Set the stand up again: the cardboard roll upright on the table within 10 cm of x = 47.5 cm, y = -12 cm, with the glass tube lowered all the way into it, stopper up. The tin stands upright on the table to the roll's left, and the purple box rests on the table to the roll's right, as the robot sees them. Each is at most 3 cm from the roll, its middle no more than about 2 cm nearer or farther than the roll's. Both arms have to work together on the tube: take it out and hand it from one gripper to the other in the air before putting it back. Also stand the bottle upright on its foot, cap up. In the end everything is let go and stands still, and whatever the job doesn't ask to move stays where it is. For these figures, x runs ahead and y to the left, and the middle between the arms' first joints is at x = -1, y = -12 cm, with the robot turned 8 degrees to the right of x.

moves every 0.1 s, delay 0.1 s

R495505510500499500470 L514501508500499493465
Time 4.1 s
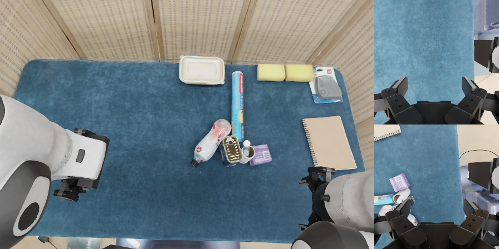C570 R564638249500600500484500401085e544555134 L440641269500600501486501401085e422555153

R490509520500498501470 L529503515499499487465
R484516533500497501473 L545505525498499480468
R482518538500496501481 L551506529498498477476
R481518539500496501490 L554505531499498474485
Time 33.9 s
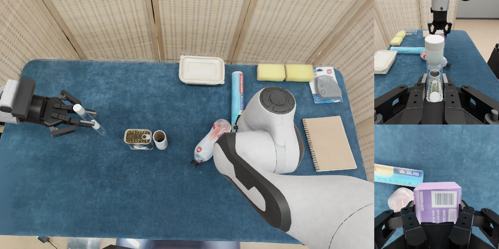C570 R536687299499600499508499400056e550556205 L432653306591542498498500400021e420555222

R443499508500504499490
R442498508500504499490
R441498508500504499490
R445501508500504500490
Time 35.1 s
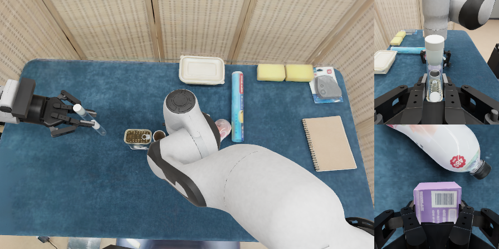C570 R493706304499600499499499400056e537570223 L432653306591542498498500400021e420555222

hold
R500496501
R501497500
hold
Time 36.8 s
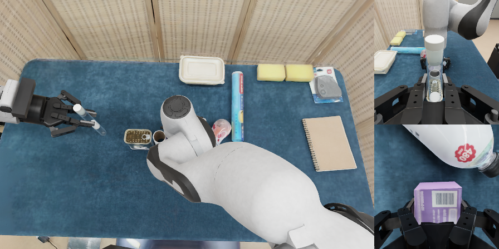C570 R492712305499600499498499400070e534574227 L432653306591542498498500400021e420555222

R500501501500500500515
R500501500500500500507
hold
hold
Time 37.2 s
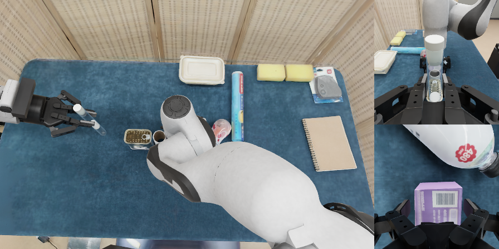C570 R492713305500600499498499400085e535573226 L432653306591542498498500400021e420555222

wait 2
R500489500
R501477500
R507463499500497499500
R512459497500495498500
R521465498501490496500 L503500500
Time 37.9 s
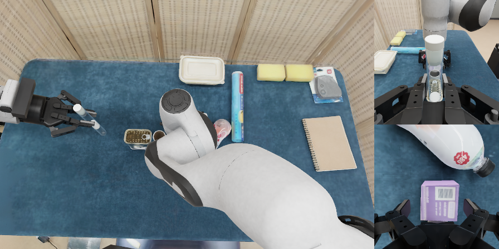C570 R494700306501600500502500400085e536569221 L432653306591542498498500400021e420555222

R525472498502486494500 L506500500
R529484498504480491500 L521501501
R529492498506476490500 L533502501
R528499498506473489500 L546503501
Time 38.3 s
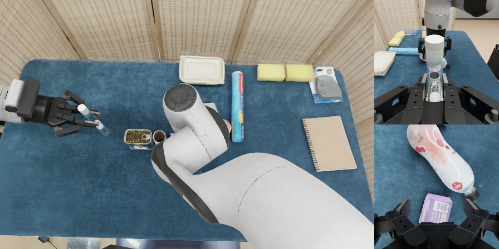C570 R505692305513599507531503405085e539562214 L439653306591542497497500400021e421555221

R528502500506471488500 L548504501
R529501501507472488500 L548503501
R528502500507472489500 L548503501500499499490
R524501498506476490500 L547503501
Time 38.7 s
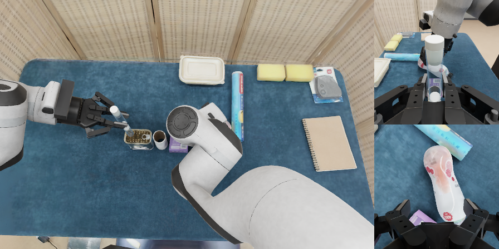C570 R517693306523594523568501427085e540560211 L459654306591542497497499400021e425553217

R519501499505481492500 L547504501
R508499501503491496500 L540503501
R503499499 L533501501499499501490
L514500501
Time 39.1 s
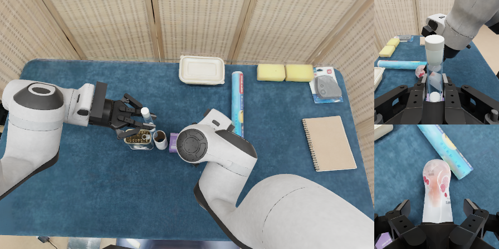C570 R522693306525591532579499439085e541559209 L477656306591542497497499400021e428552216

L503499500
L498499500
hold
hold
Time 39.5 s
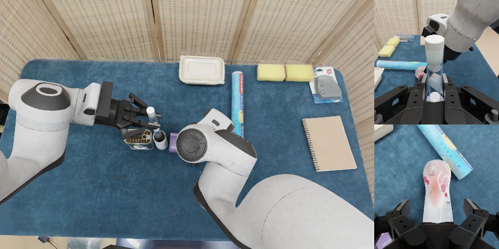C570 R521693306525591532579499439085e541559209 L477656306591542497497498400021e429552216

hold
hold
hold
hold
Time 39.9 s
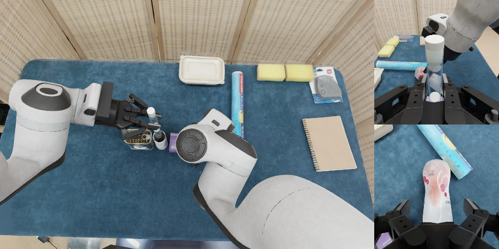C570 R521693305525592531579499439085e541559209 L477656306591542497498498400021e429553217

hold
L499508500501499499490
L498517500501500498490
L497528500500500496490
L497532501499500495490
L497532502500500496490
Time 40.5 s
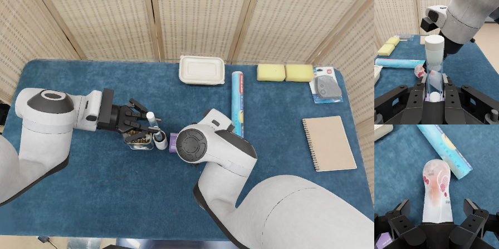C570 R521692305525592531579499439085e541559209 L476665306593538498499499400021e430555223

L497531501500501496490
L497527502500501496490
L496526502500500495490
L496521502500500495490
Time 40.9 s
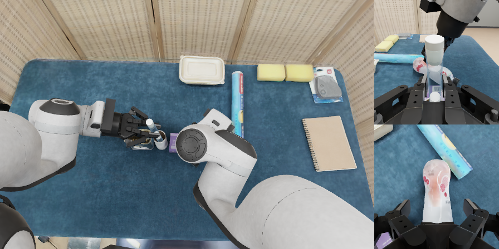C570 R521692305525592531579499439085e541559209 L475678306594533498498499400021e432562234

L497517501500500495490
L497512502500500497490
L498509501500500497490
L500504501500501498529
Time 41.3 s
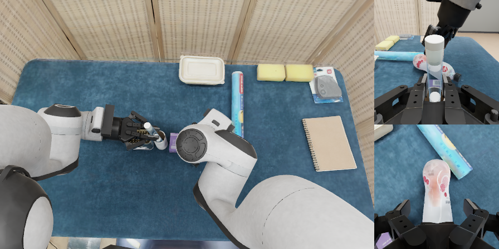C570 R521692305525592531579499439085e541559209 L474683306596528498498499400021e432566240

L500503501500501499529
L500502501500500500529
L500501499500500500522
L499501499500500500514
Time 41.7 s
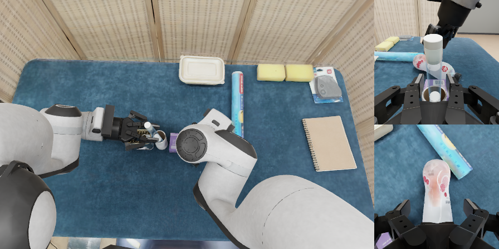C570 R521692305525592531579499439085e541559209 L474684306596527498498499400044e431567241

L499500500500500500506
hold
hold
hold
R502508503 L492496500500500500535
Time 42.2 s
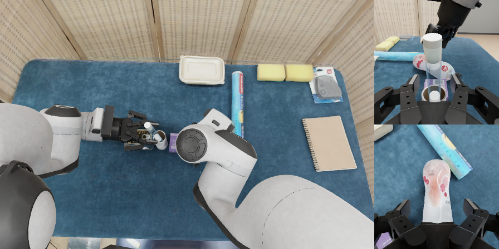C570 R521692305525592531579499439085e541559210 L474684306596527498498499400050e431567241

R504515506 L484492500500500500535
R506525510 L472485500500501500533
R507528512 L468482499500501500525
R507529512 L467482499500500500516
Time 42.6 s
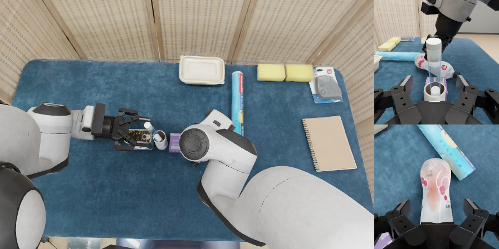C570 R524701308525592531579499439085e541563215 L464679307596527498498499400077e428566240

R507528512 L468484498499500500508
R505524511 L474487498
R504520509 L478488500
R501510506501500500460 L490494500
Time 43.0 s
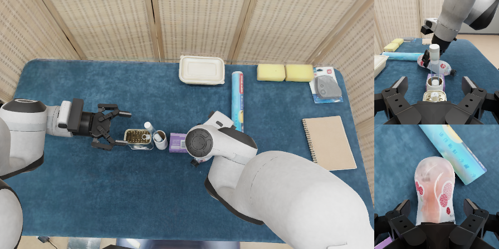C570 R527711311525592531579499439085e540569222 L453673307596527498498499400085e424564238

R500505503500500500460 L498498499
R500501502500499500460 L502501498
R500501501500500500460
R500501501500500500460
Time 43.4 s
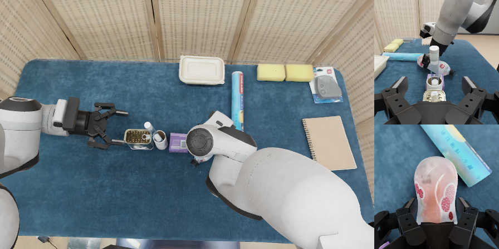C570 R527712312525592531579499439057e540570224 L452673306596527497498498400085e423564237

R500501501500500500460
R500502500500500500460
R500502500500500500460
R500502500500500500460
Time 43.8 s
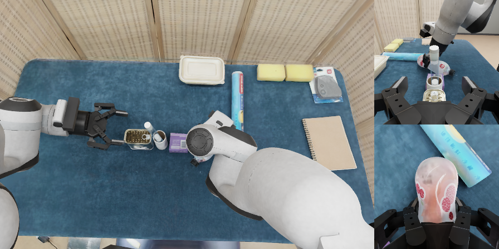C570 R527711312525592531579499439051e540570224 L452673306596527498498498400085e423564237

R500502500
R500502500
R500502500
R500502500
R500502500
R500502500
R500494500500501501490
R500487499499501502490
R499479496496504509490
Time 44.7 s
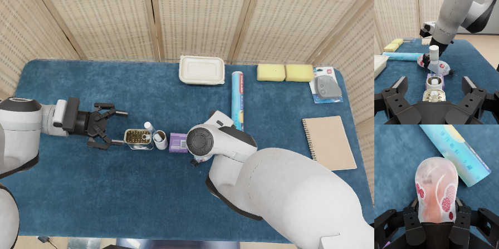C570 R527710312524592530579500438051e542569222 L452673306596527498498498400085e423564237

R499474494493507514490
R500477491490509520490
R499481490488510522490
R497484489488510524490
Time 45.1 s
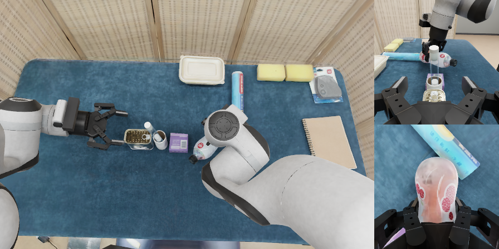C570 R527702308502599517567511427051e552564218 L452673306596527498498498400085e423564237

R496482489488510524490
R496486489488511524490
R496491489488511524490
R496496492489511524490
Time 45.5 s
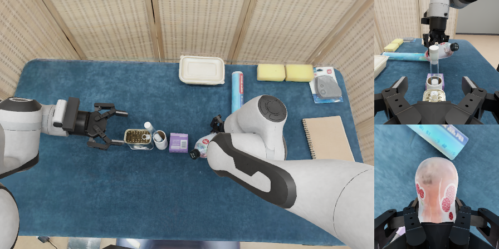C570 R526697303470595502549517414051e567564215 L452673306596527498498498400085e423564237

R496498492489511524490
R497497492489511524490
R496496492489511524490
R497497492489511524490
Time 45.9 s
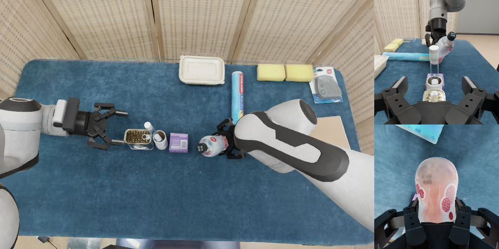C570 R525698299439579496527516405051e582571215 L452673306596527498498498400085e423564237

R497497492489511524490
R498497493489511523490
R498496492489511523490
R498496493491509520490
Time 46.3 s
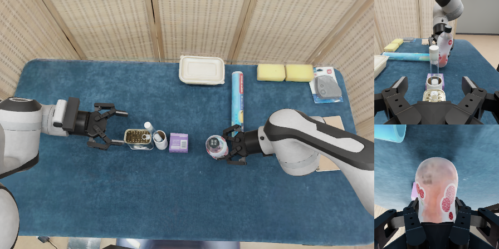C570 R524697295415553498506505400051e597580214 L452673306596527498498498400085e423564237

R498497495493508517490
R498497499496504508490
R498497501
R498497501
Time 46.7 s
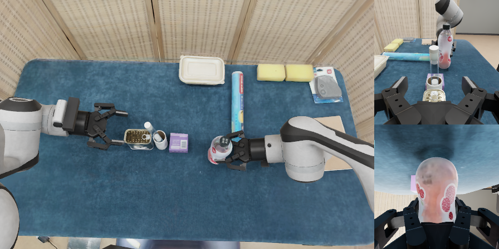C570 R524697293408540501499500400050e604587213 L452673306596527498498498400085e423564237

R498498500
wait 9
R500503500
R500507500
R500511501
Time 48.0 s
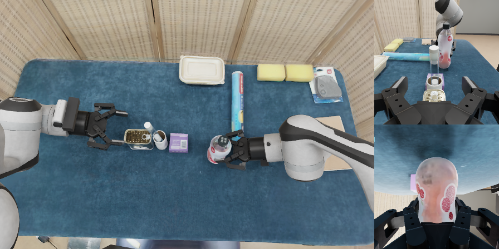C570 R523697293408540501499499400050e604587213 L452673306596527498498498400085e423564237

R500513501
R500509501500500500534
R500505500500500500534
R501503500500499499534
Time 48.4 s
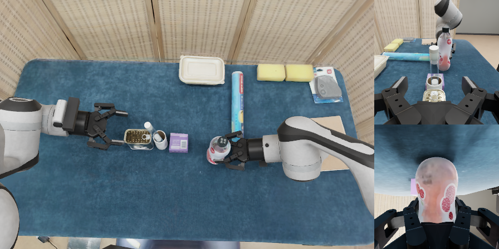C570 R523700294408539501499499400057e604589214 L452673306596527498498498400085e423564237

R501503500501499499528
R501504499500500499520
R500504498500500499512
R501504498
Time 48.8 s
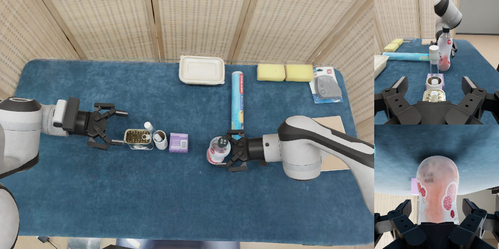C570 R523700294408539501499499400085e604589214 L452673306596527498498498400085e423564237

R501503499
R500502499
hold
hold
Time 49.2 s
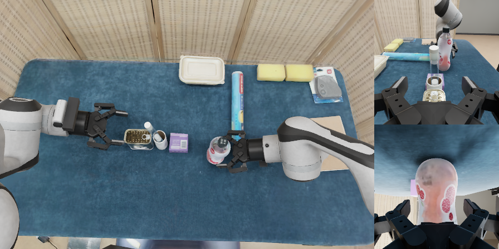C570 R523701293408540501499500400085e604589214 L452673306596527498498498400085e423564237

hold
R509495500
R517491500
R528484500
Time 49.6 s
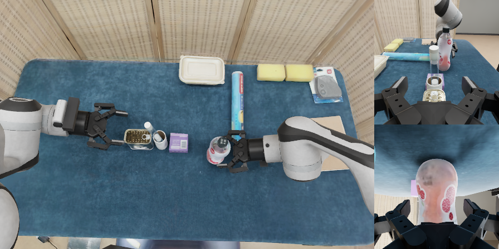C570 R526699293409540501499500400085e604587213 L452673306596527498498498400085e423564237

R532482500
R532481500
R531481499
R526484499
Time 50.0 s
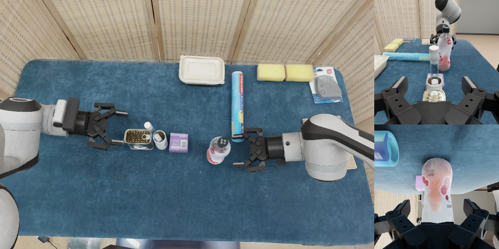C570 R540692293408540501499500400085e605582208 L452673306596527498498498400085e423564237

R522487499
R510494500
R502498500
R498501500
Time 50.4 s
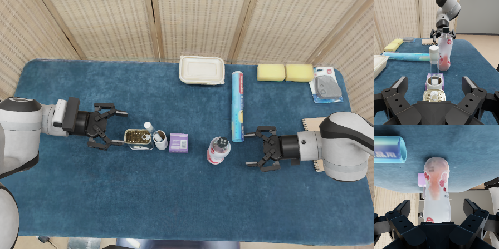C570 R545688293408540501499500400085e605580205 L452673306596527498498498400085e423564237

hold
hold
hold
hold
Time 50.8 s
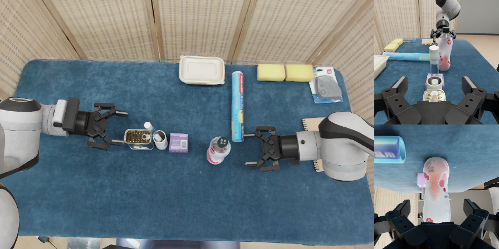C570 R545689293408540501499500400085e605580205 L452673306596527498498498400085e423564237

hold
hold
hold
hold
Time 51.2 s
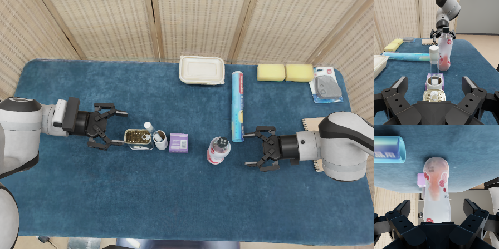C570 R545689293408540501499500400085e605580205 L452673306596527498498498400085e423564237

hold
hold
hold
hold
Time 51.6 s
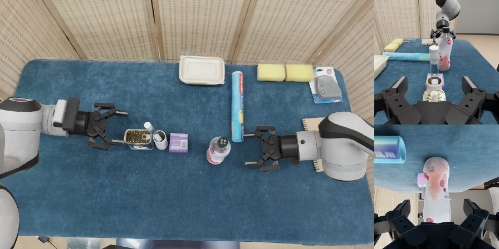C570 R545689293408540501499500400085e605580205 L452673306596527498498498400085e423564237

hold
hold
hold
hold
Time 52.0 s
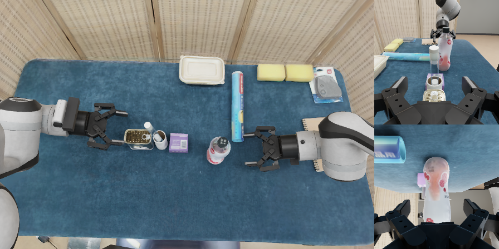C570 R545689293408540501499500400085e605580205 L452673306596527498498498400085e423564237

done
